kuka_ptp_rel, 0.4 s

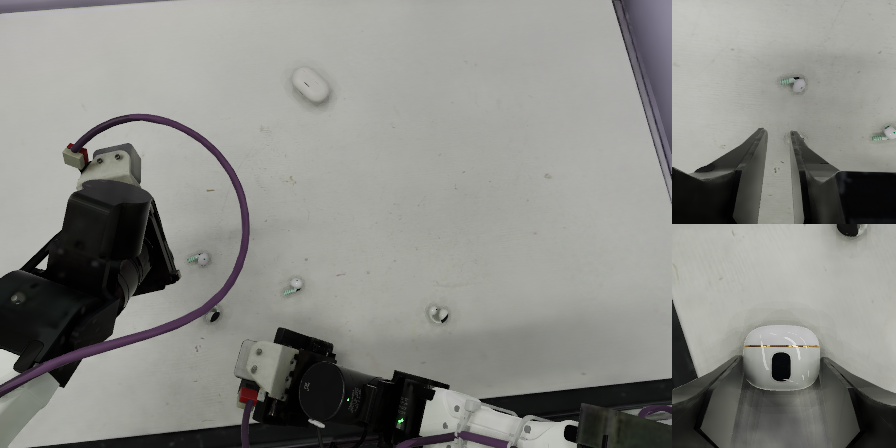R joints 68 99 34 29 0 -1, 146 68 23, 30 76 -57, 93 -36 1, 53. L joints -26 80 59 -39 -15 -29, 301 189 134, 56 2 -83, 11 -99 5, 16. Camera 135 -11 771, 27 -3 -96, -11 -99 0

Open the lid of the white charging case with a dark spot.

R: PTP_REL {A1 1.58, A2 -5.58, A3 0.80, A4 -4.81, A5 8.23, A6 4.72}
R: GRIP(12.4)
L: PTP_REL {A1 -2.75, A2 5.73, A3 8.65, A4 -12.35, A5 4.14, A6 -4.97}
L: GRIP(15.8)
